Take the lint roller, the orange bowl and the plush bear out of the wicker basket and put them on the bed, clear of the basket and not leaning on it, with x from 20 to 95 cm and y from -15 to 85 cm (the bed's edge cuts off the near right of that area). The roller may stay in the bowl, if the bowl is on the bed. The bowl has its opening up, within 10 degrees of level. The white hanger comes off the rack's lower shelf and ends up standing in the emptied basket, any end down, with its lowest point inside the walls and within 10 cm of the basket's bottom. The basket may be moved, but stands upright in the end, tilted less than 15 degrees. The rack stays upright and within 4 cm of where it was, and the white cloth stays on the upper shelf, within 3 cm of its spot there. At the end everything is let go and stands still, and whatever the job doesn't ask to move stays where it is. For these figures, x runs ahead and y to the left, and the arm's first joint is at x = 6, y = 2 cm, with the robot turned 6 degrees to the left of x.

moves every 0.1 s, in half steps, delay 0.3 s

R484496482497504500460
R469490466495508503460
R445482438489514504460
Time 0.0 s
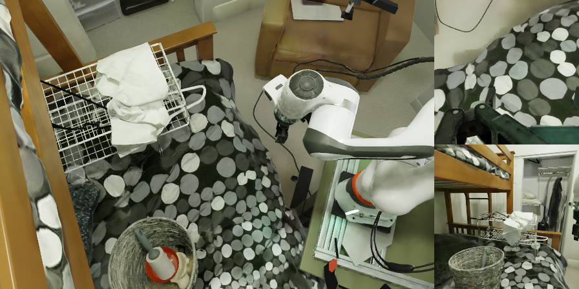C569 R553739358503598520482521404088e657642297

R434480426488518505468
R418480411486520504478
R413480404485522506488
R412482403484522507500
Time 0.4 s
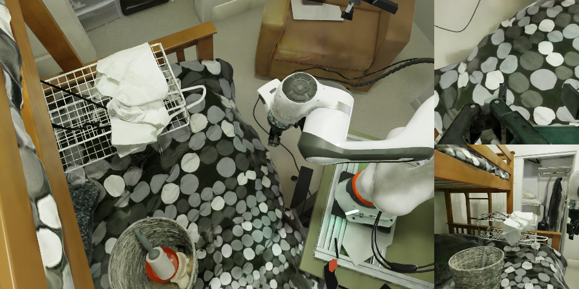C569 R546737349501599515474515405061e654641299

R414482407484522507500
R413486404485522506500
R409488403485522506500
R409492403484524507500
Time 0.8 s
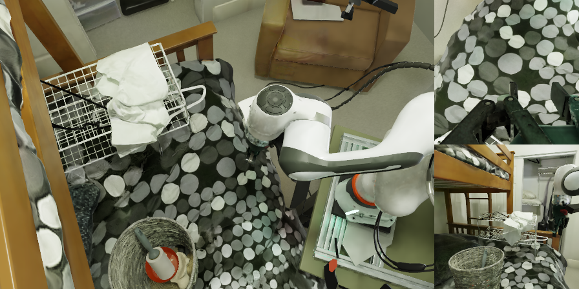C569 R530733332498600506461505408044e645638302

R411494404484524507500
R412496406484522507500
R410496401485522506500
R411500404484522507500
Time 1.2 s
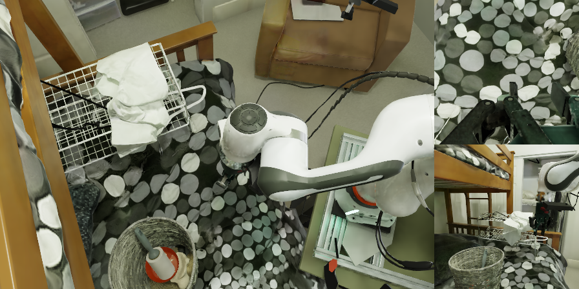C569 R510731310493600494444491418044e631636305

R409504403484522507500
R419508414486522507500
R425508421488520505500
R444506443492514504500
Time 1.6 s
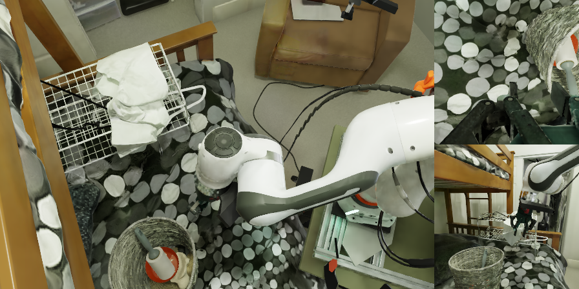C569 R494730292487598486434480428044e619636307

R457506458493510502500
R479502482
R492500494
hold
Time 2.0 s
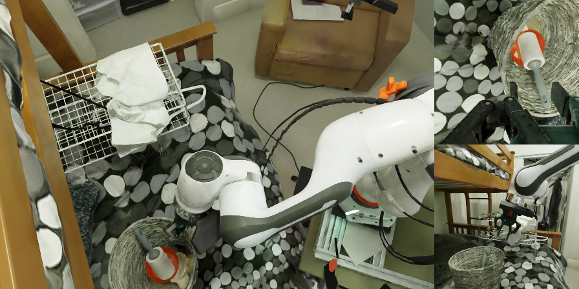C569 R479732275480596478426471440044e606639308

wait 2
R510504519507502495500
R519510537512502492500
R518546531515502489500
R515580513515502489500
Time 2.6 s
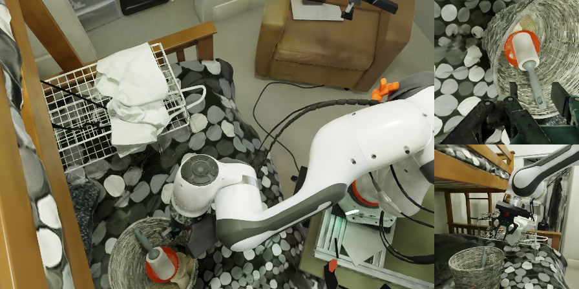C569 R476732273480595477424470442044e603639309

R506606492512500492500
R499600486509498495500
R499576486507498498500
R495560488
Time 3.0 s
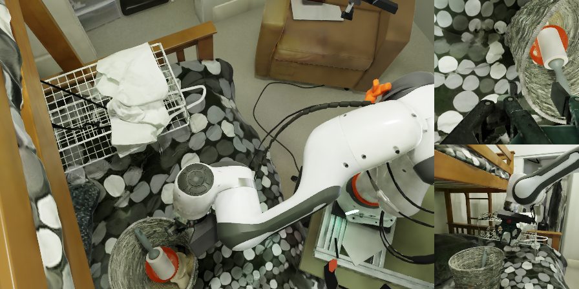C569 R480741278487598487422482441044e601640309

R495544493
R495538496
R496520499
R497506497
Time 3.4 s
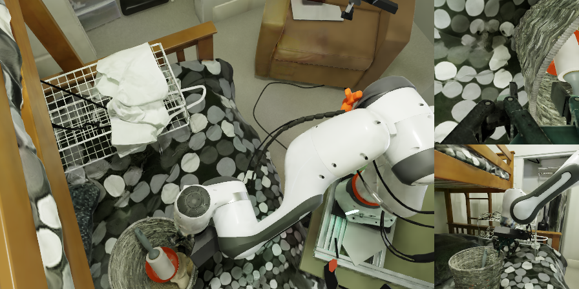C569 R480760275490599492422487439044e592644310

hold
hold
hold
hold
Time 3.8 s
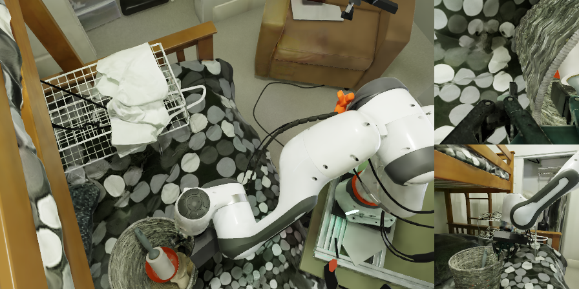C569 R480763275489599492422487439044e589645310

R500498500501500498460
R500498500501500498460
R500500500501500498460
R500502500500500500468
R500502500500500500478
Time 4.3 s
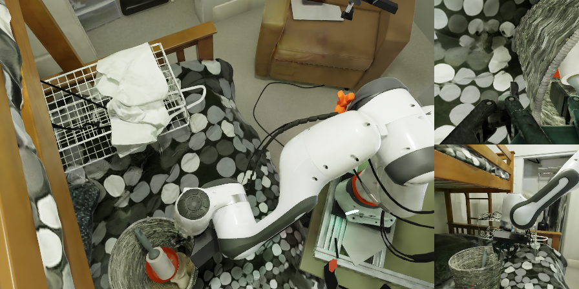C569 R480763275489599492422487439042e589645310

R502500501500500500487
R503486500500500500488
R503472500500500500488
R515452504
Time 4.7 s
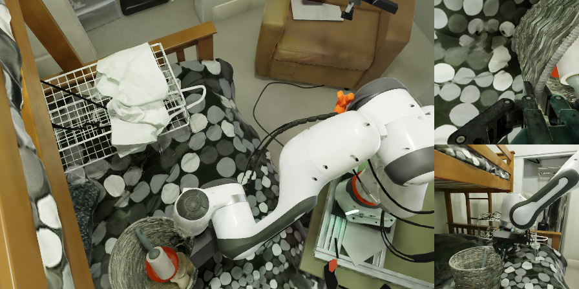C569 R480763275490599492422487439013e589645310

R525442505
R545464512
R557490516
R544518513
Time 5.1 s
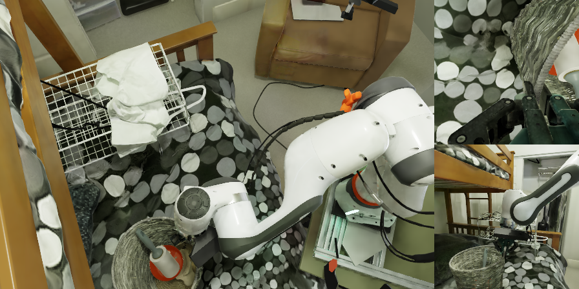C569 R482758276490599493422488439011e593644310

R522522505
R501512498
R504508498
R504508495
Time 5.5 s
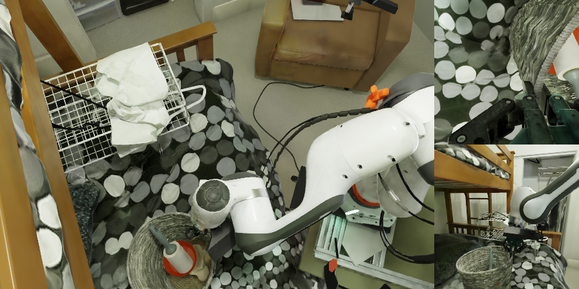C569 R491757279491599493422488439011e602640308

R504508495
R504508495
R504508495
R504508495
R504508495
R504512495
R504518495
R504524495
R500500500
R500500500500500500490
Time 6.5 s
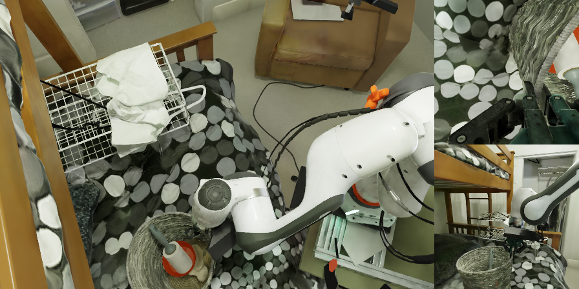C569 R491758280489599493422487439011e602640308

R501500498
hold
R501500498500500500537
R501500498500500500537
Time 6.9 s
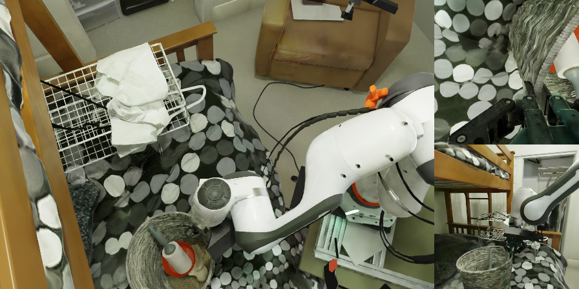C569 R490758280489599493422487439011e602640309

R501500498500500500536
R500498500500500500528
R500498500500500500518
R499498502500500500509
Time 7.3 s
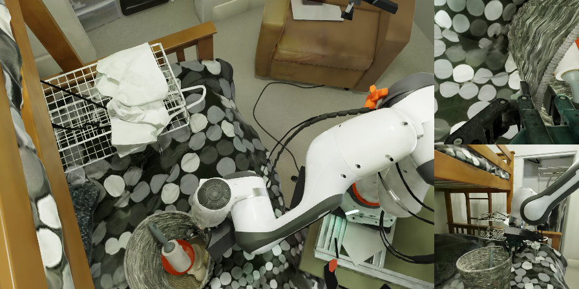C569 R491758280489599493422487439025e602640309

hold
hold
hold
hold
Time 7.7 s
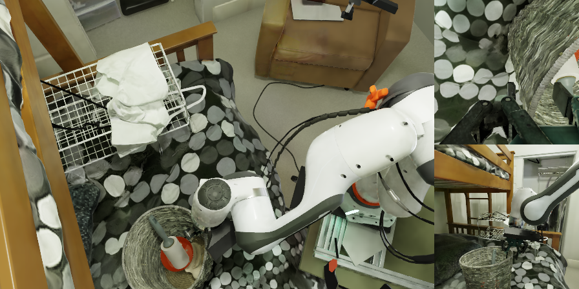C569 R491758280489599493422487439048e602640309

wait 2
R500476503
R499452507
R477426515505504497500
R454420521509506495500
R409442510515506494500
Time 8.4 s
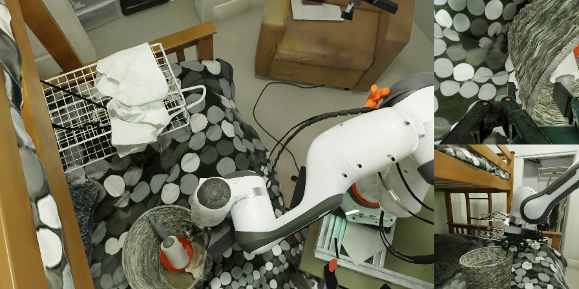C569 R490755280489599493422487439048e602640309

R385468495516506493500
R384498468514504493500
R397506458511502496500
R429506464507500498500
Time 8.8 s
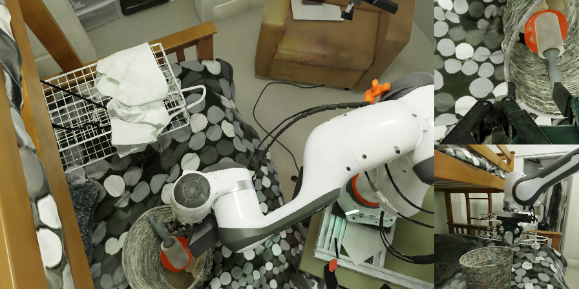C569 R478741283491600501419493441048e598642309

R449508470507500498500
R473506488
R490502497
hold
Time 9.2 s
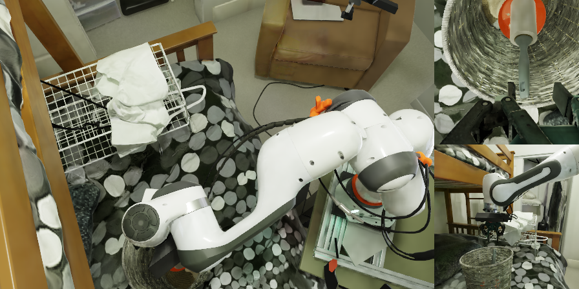C569 R460742276494600508419500442048e577653309

hold
hold
hold
hold
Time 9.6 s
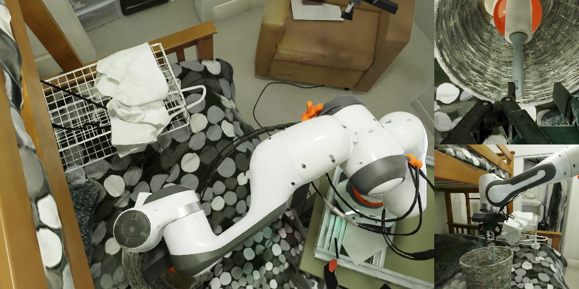C569 R458742275494599509419501442048e574656308

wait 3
R497522503502502501500
R496546507505502504500
R493582512509504508500
R490598515512504507500
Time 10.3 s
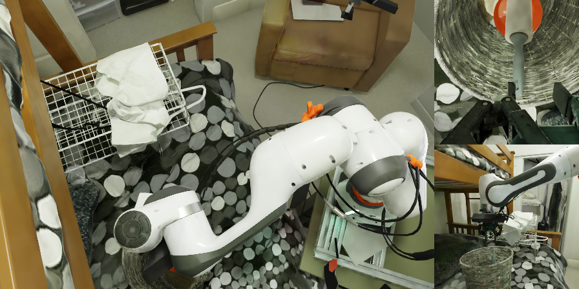C569 R458743275494599509419501442048e574656307

R489606517512504507500
R487606518511504509500
R489586517508502506500
R491570514505502504500
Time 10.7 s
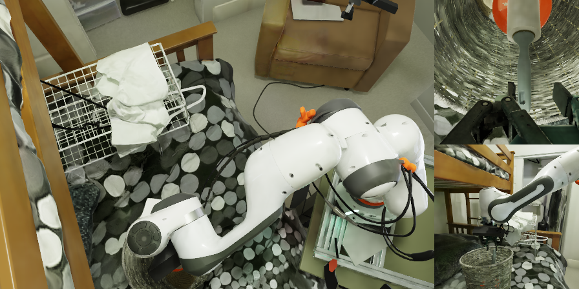C569 R457760278491598515417501444048e571658307

R489542509
R491536508
R493520502
R494506500
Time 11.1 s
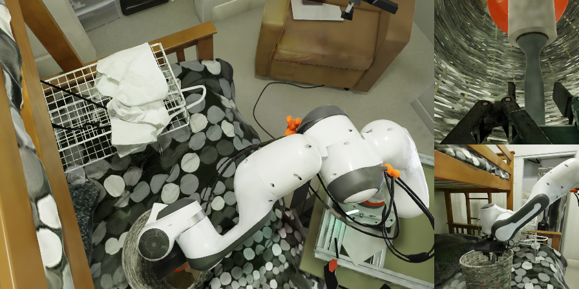C569 R456776281488597520416501446048e567663306

R497496497
hold
hold
hold
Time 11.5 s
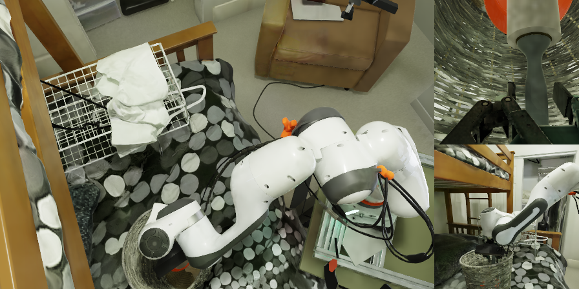C569 R455780281487597520416500446048e565665306

hold
R500500500502500501460
R500500500502500501460
R500500500500500500460
R500500500500500500464
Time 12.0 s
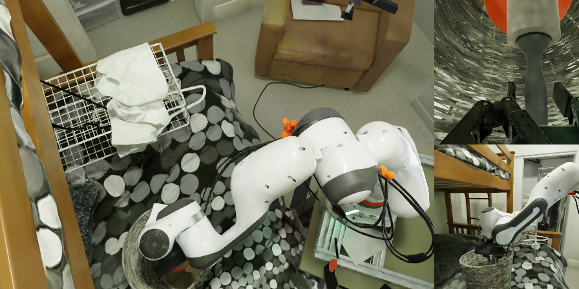C569 R454780281487597520416500446047e565665305

R500500500500500500474
R500500500500500500477
R500476500498500499477
R500454500498502499477
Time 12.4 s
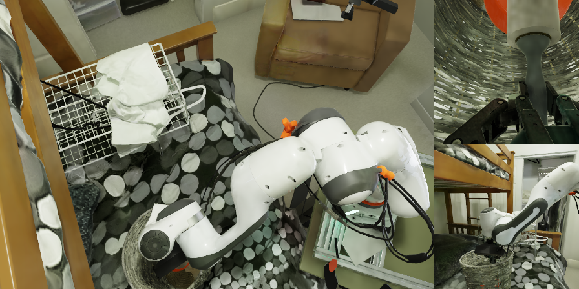C569 R454780281487597521416500446023e565665305

R505416507490508497490
R508400509483514496490
R517396520470522493490
R525400523462528492490
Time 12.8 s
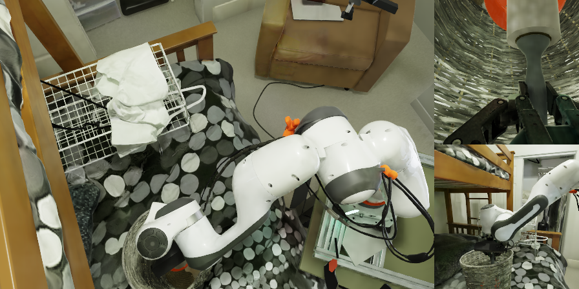C569 R454774282488597520415500448023e567663306

R541408526456528490490
R551412530458526488490
R571422536458524488490
R583428544459524489490
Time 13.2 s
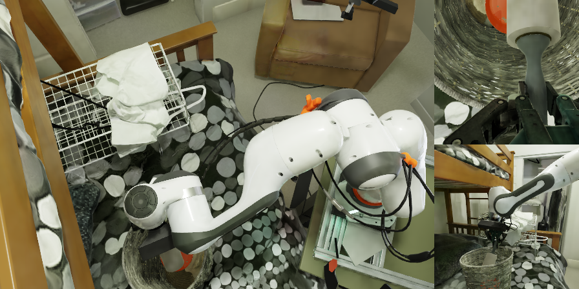C569 R457753286494600499407494465023e575655312

R600448558465520492490
R606464560470516493490
R608494561475514495490
R605510567480514496490
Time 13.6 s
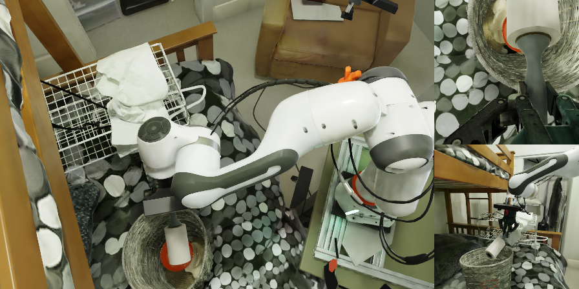C569 R469739293499596473402494483023e588646317

R599536565484512497490
R595552558487510497490
R577580549491508498490
R565594541496508499490
